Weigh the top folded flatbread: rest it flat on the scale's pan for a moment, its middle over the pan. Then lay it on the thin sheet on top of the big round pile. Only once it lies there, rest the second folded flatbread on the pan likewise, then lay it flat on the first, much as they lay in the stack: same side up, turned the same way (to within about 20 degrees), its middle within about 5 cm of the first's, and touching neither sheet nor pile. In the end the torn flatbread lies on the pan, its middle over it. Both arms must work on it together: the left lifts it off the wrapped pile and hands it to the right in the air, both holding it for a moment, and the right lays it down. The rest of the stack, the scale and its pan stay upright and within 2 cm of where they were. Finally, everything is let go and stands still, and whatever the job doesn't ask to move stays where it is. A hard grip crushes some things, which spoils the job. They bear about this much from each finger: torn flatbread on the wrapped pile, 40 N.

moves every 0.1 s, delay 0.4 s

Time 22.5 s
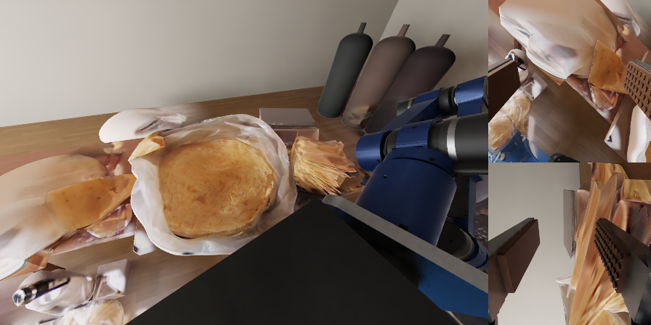C545 R598608357504523597495597478043 L331561243458564565554461574075 E468544

R488504497500501503500
R497501499
hold
hold
hold
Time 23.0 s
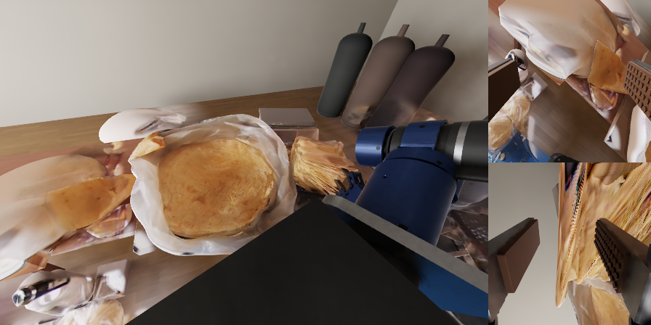C545 R584614352508525596481595477043 L331561242458564565554461574075 E468544

R500501506500500500488
R501502512500500500488
R501502518500500500491
R502503522
R501502521
R500501519
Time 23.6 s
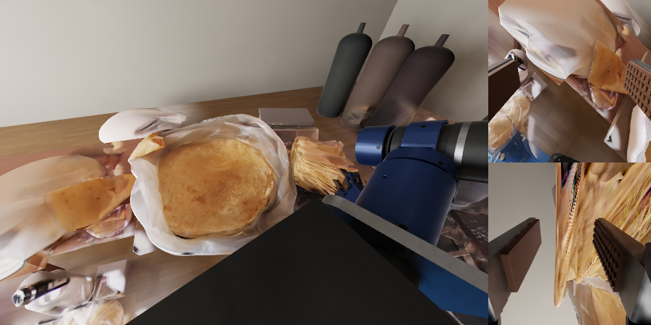C545 R584615355508525597481595477032 L331561242458564565554461574075 E468544

R501501514
R501501510
R500501505500500500468
R499500502500500500468
R500499500500500500479
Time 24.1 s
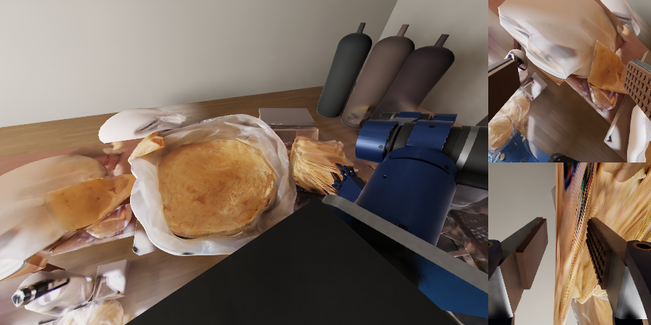C545 R585616364508525597481596477031 L331561242458564565554461574075 E468544

R500499500500500500494
R500500500500500500494
R500500500500500500494
hold
hold
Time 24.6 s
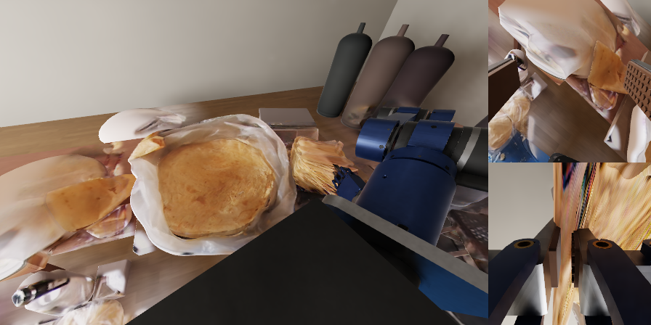C545 R585617365508525596481595477006 L331561242458564565554461574075 E468544

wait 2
R501495501
R502490502
R502478502
R502467502
R498469513510500498494
R494475524521501496494
R484479532523503498494
R479479535522504498494
R472480541515504498494
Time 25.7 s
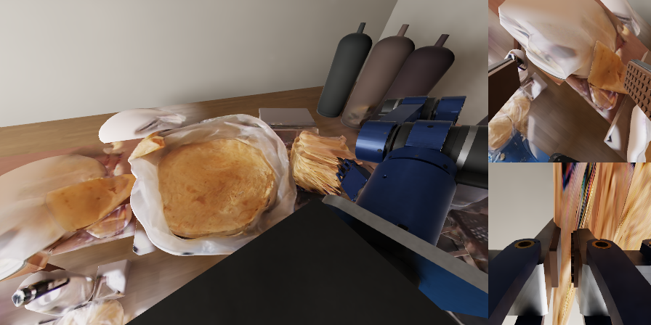C545 R586604368508519598484597482006 L331561243458564565554461574075 E468544

R468484545508504498494
R469484544504504499494
R473485541501504499494
R476489541498504500494
R479492542496505501494
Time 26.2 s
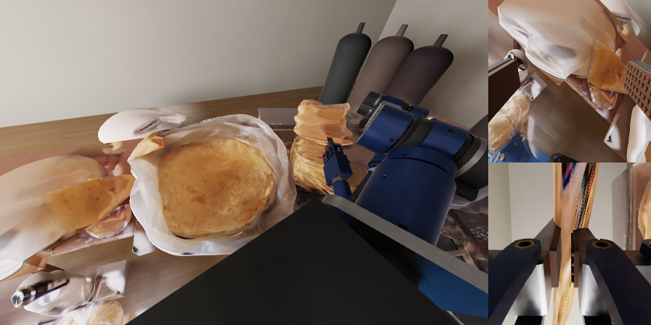C545 R575595388516488598490599514006 L331561242458564565554461574075 E468544

R480499547496508501494
R479505552497509502494
R479511553498508502494
R481516553498508501494
R482521552498507499494
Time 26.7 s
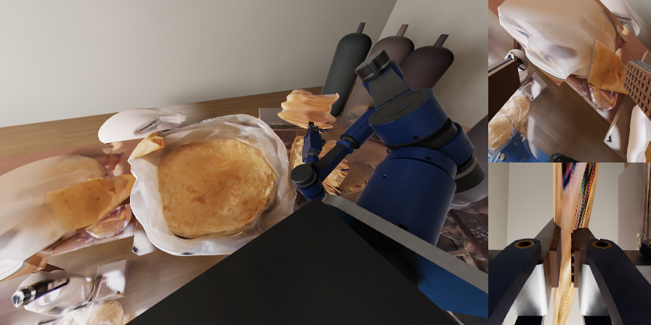C545 R563592411526493596493599509006 L331561242458564565554461574075 E468544

R483524550499507499494
R485529547499507498494
R484533546498506498494
R486538542497506497494
R486541538497505497494
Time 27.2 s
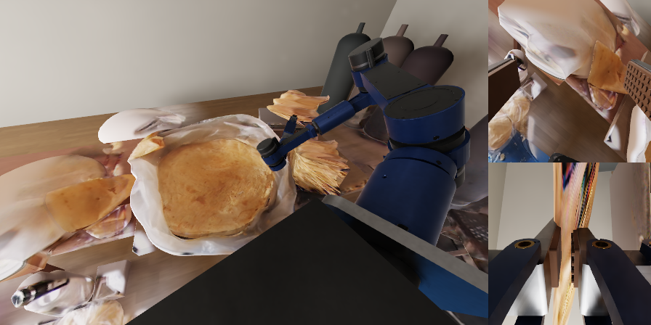C545 R554602439540497592493600506006 L331561242458564565554461574075 E468544

R489542527497504498494
R494540517497503498494
R497531508
R499524501
R499513500
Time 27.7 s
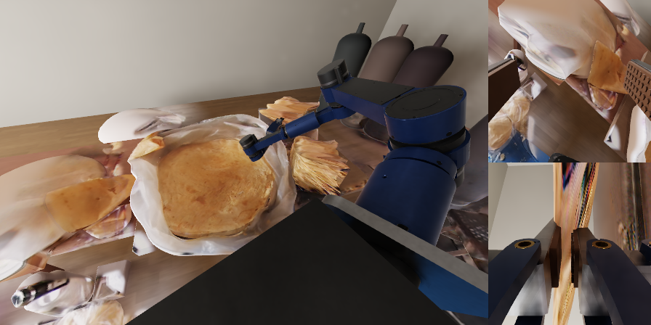C545 R547622460548499587498600502006 L331561242458564565554461574075 E468544

R500504499
R500500500
hold
hold
R500502500
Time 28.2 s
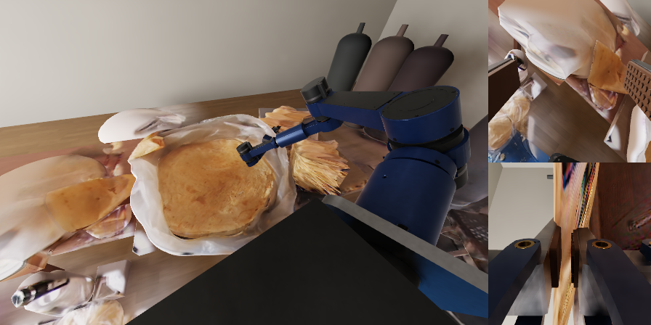C545 R546633462550501587499600499006 L331561242458564565554461574075 E468544

R500502500
R500501500
R500502500
R500500500
R500500500
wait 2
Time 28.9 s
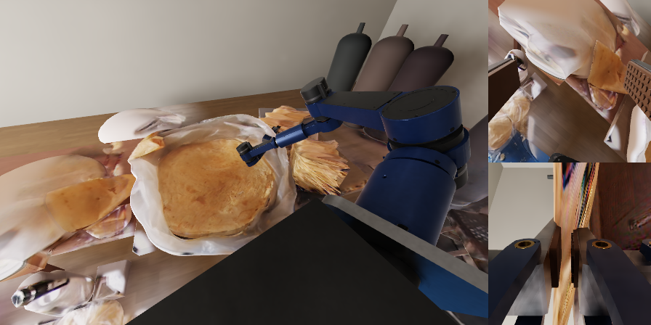C545 R546633462550501587499600500006 L331561242458564565554461574075 E468544

R500498500500500500515
R500497500500500500515
R500499500500500500513
hold
hold
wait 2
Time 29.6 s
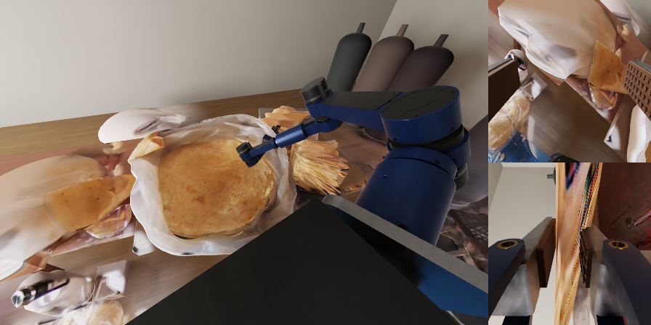C545 R546633462549501587499600500019 L331561242458564565554461574075 E468544

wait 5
R500499500500500500480
R500499500500500500480
R500500500500500500489
R500500500500500500494
R500500500500500500494
R500500500500500500494
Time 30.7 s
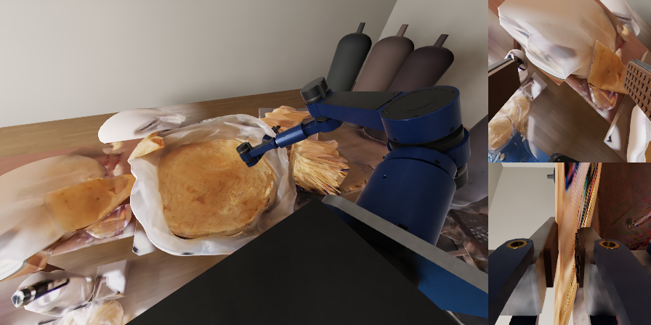C545 R546633462549501587499600499006 L331561242458564565554461574075 E468544

R500495500
R500490500
R499481498
R497475496
R486487481501490499494
R476500466501480498494
R475504454500477499494
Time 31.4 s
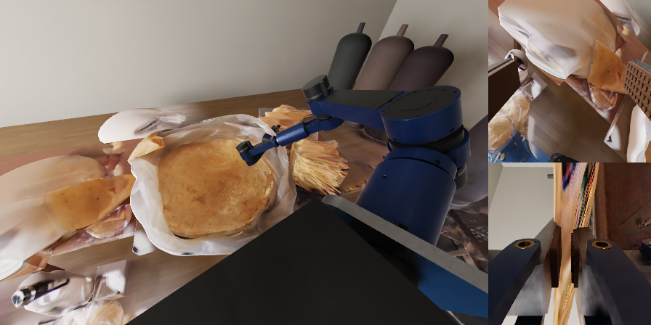C545 R546629461549501587499600499006 L331561242458564565554461574075 E468544

R475500449500478501494
R477498448500480502494
R478497447500481503494
R479498446500482502494
R480500446500483502494
